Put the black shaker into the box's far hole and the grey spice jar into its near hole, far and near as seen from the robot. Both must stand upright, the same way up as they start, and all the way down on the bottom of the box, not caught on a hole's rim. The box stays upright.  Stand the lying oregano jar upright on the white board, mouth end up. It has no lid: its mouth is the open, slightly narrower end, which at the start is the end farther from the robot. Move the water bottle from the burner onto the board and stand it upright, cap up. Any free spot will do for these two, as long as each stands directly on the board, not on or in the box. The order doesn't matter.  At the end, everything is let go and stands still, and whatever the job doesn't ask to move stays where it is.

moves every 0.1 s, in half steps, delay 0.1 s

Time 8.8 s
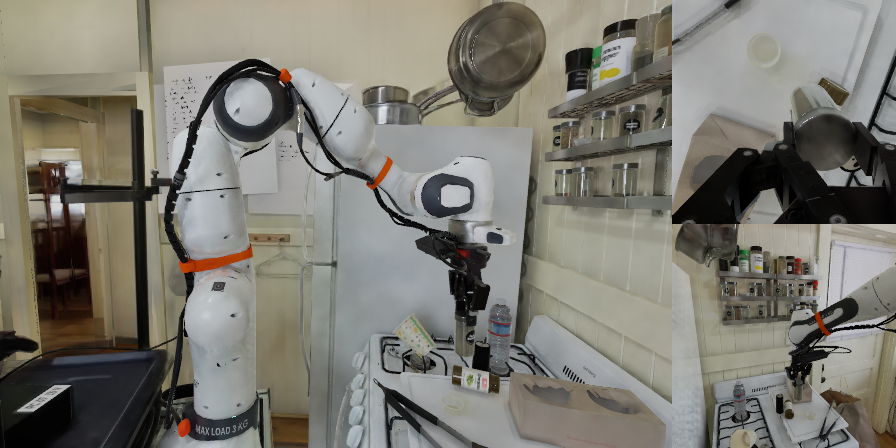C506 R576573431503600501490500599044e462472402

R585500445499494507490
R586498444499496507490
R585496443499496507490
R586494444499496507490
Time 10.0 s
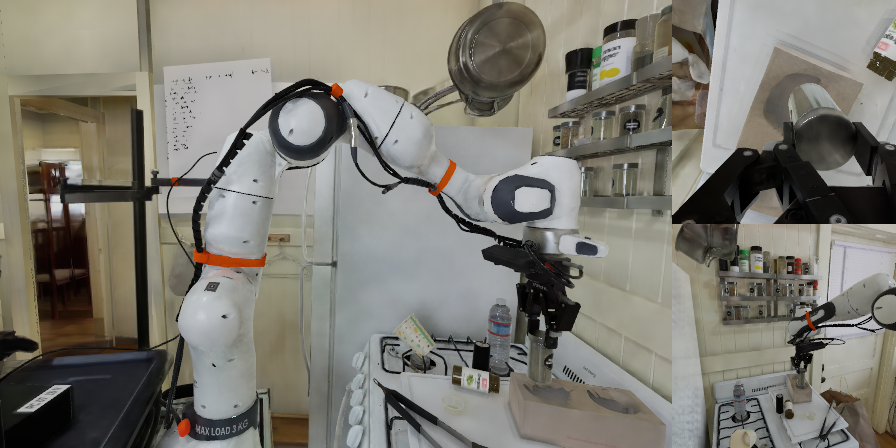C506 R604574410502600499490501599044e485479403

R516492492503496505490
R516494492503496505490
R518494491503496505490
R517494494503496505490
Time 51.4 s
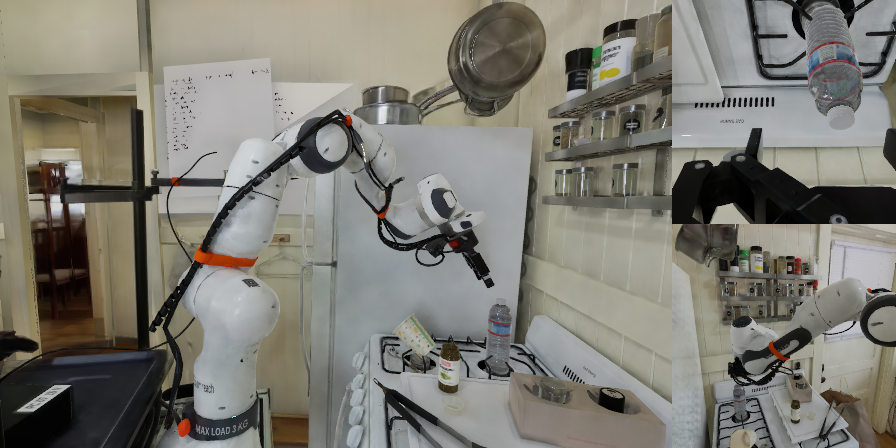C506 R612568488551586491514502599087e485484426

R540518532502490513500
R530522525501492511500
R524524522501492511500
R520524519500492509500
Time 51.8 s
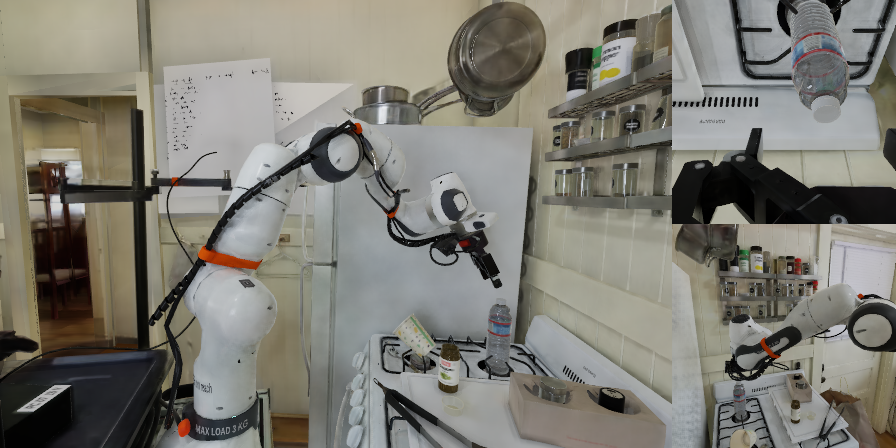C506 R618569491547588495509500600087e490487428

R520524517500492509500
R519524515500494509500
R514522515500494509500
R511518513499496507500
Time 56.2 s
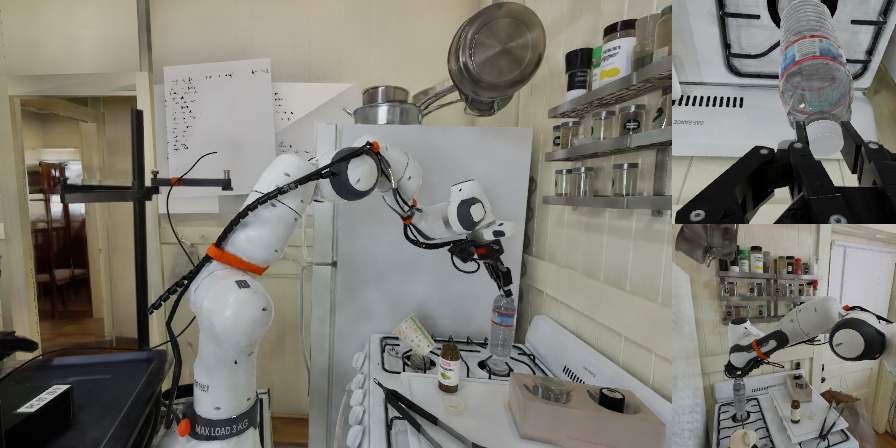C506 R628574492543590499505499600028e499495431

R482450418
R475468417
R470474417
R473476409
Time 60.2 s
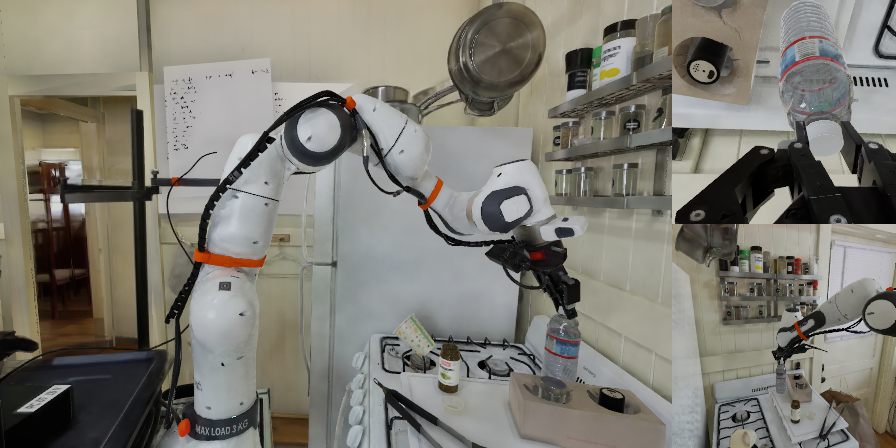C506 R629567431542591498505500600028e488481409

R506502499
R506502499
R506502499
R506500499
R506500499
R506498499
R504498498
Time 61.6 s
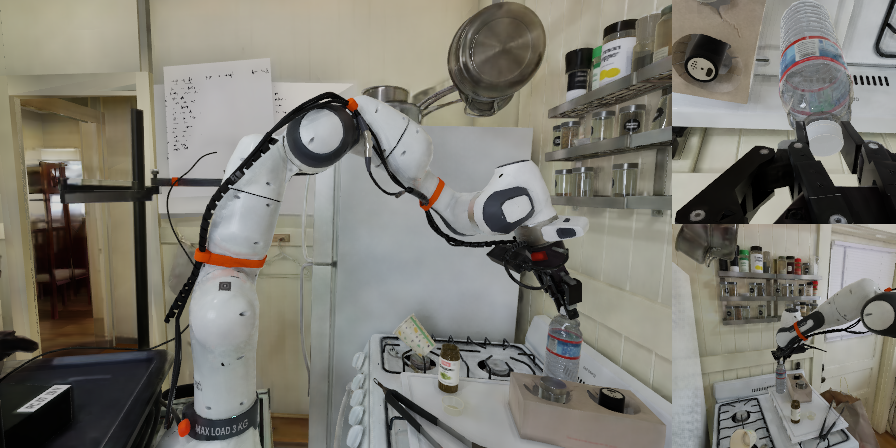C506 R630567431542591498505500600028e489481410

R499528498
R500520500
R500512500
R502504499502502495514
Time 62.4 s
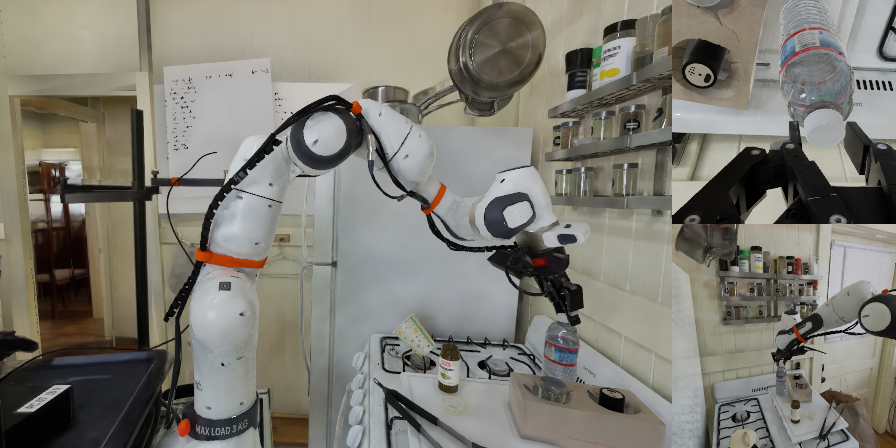C506 R631570431541591498505500600037e491482410

R493510499
R492508497
R493504499
R495500498
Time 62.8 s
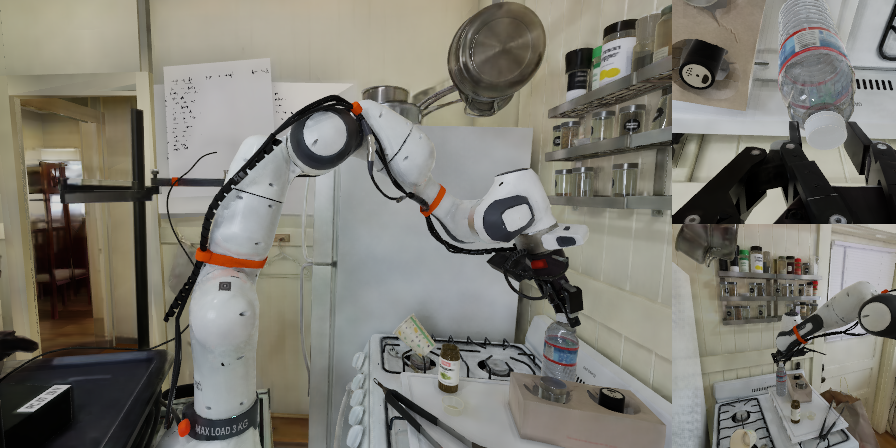C506 R630571431542591498505500600037e491482410

R496496500
R496496500
R491480500500500500540
R485464501500500500540
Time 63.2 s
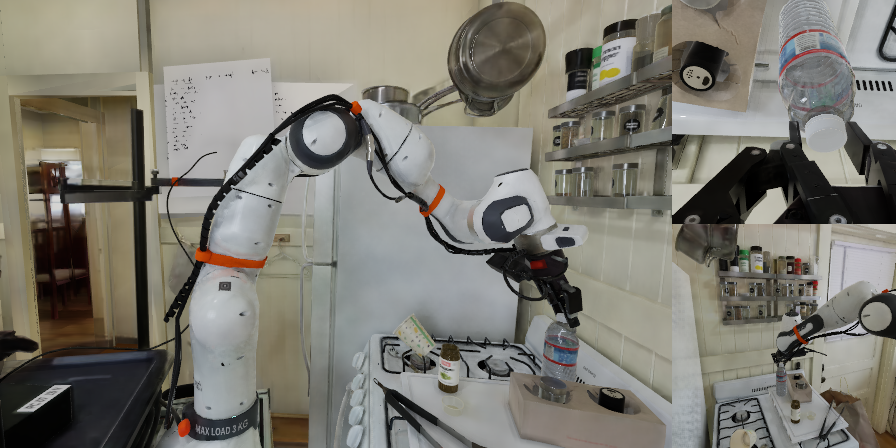C506 R630571431542591498505500600038e490482410

R474438502498500501540
R461418501499500503538
R456418501498500505530
R456426501498500505521
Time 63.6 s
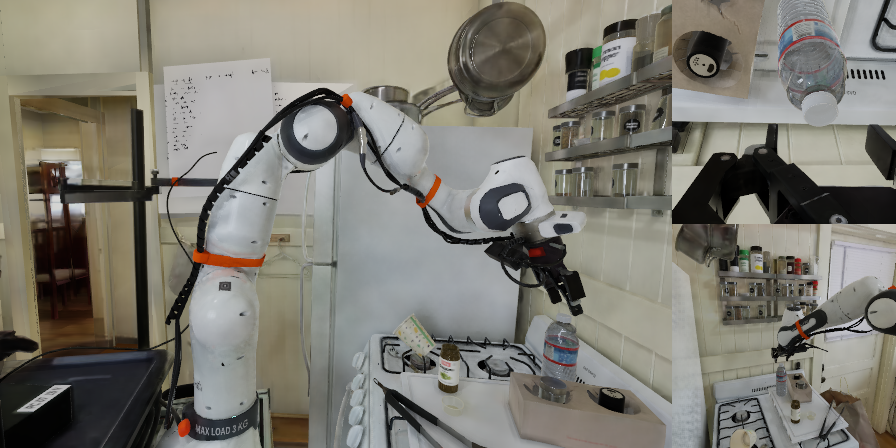C506 R628562431544590499505499600070e486480409

R465456501496500506512
R477482502495500504500
R486502503495500504500
R490510503495500504500
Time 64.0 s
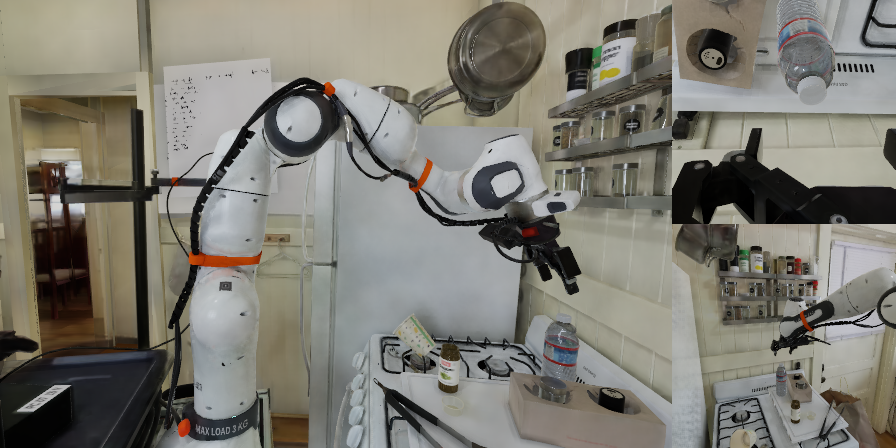C506 R624554431544590500505498600087e481477407

R495508503495500504500
R496504502495500504500
R496502502
hold
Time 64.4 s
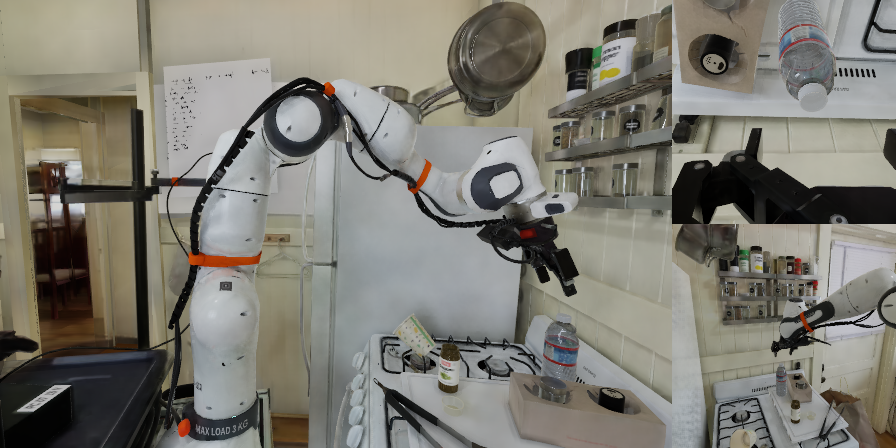C506 R623555431543590499505499600087e480477407

hold
R504496500
R504496500
R505498502
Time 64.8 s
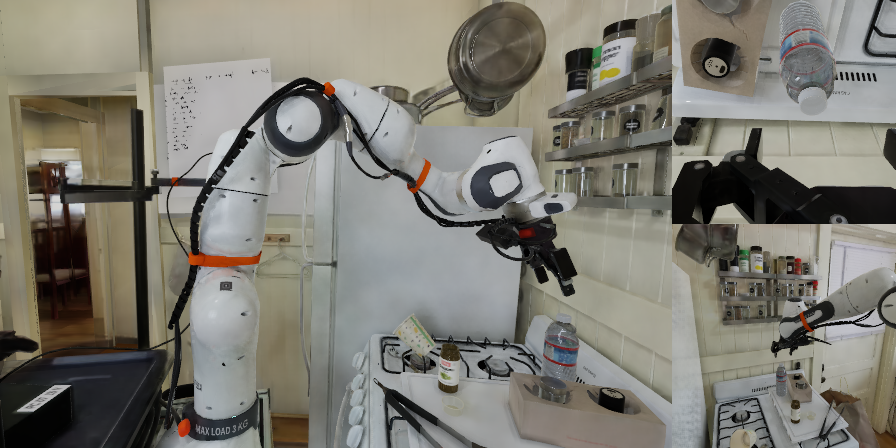C506 R623555431542591498505500600087e480477407

R504502500
R504504500
R504504500
R504504500
R504502500
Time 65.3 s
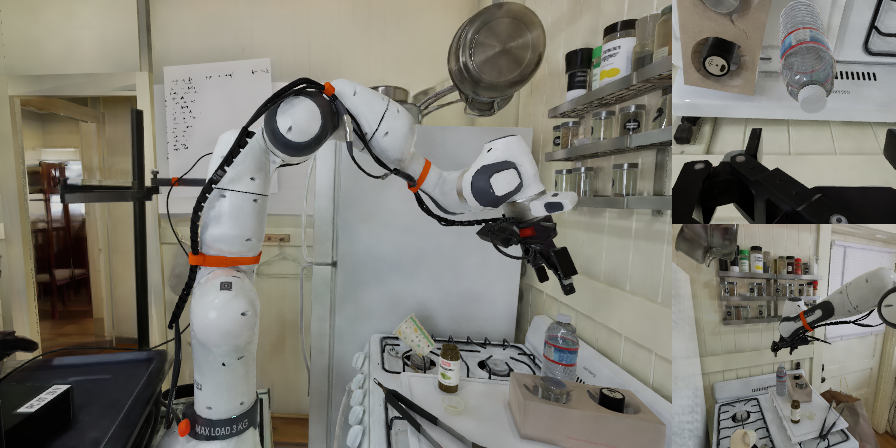C506 R623554431542591498505500600087e481477407

hold
hold
hold
hold
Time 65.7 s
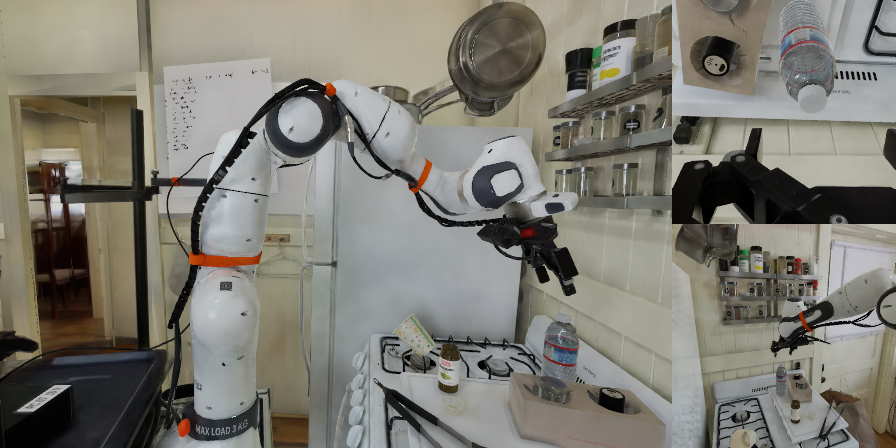C506 R624555431542591498505500600087e481477407

hold
hold
hold
hold
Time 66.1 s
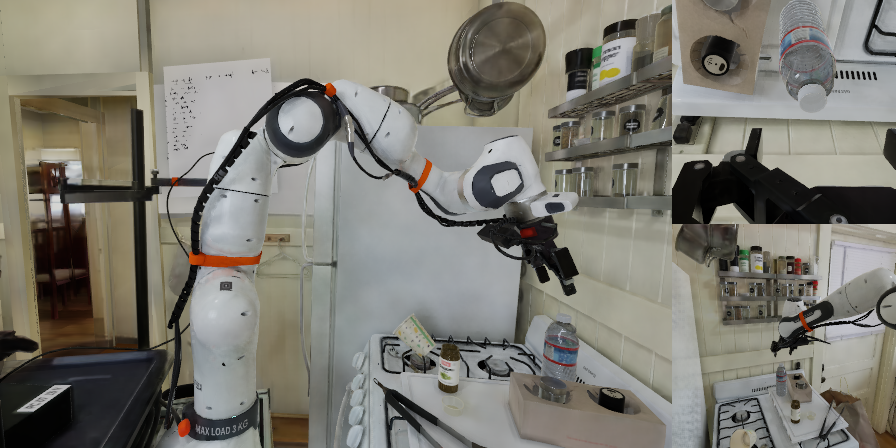C506 R624555431542591498505500600087e481477407

hold
hold
hold
hold
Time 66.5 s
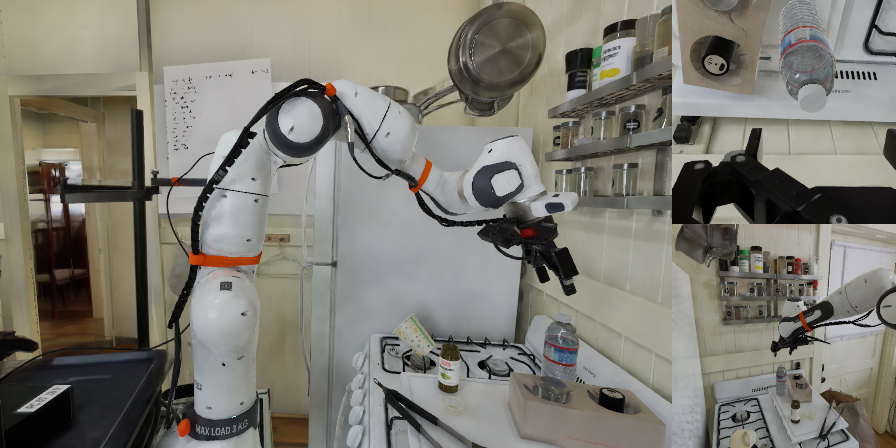C506 R624555431542591498505500600087e481477407

hold
hold
hold
hold
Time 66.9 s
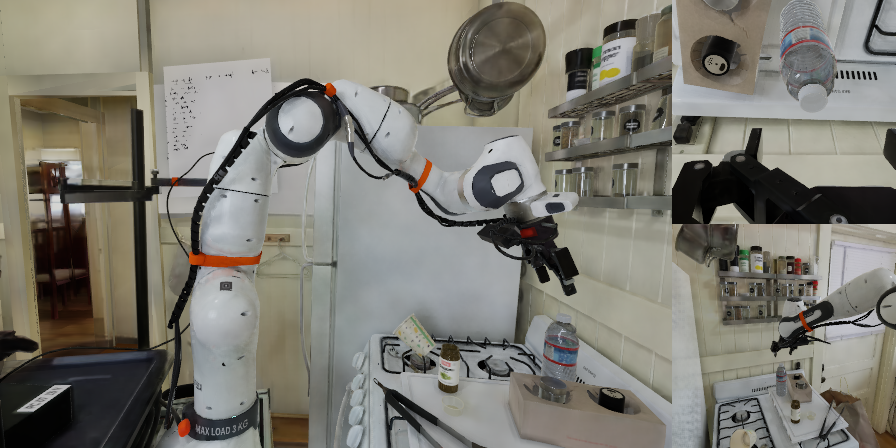C506 R624555431542591498505500600087e481477407

done
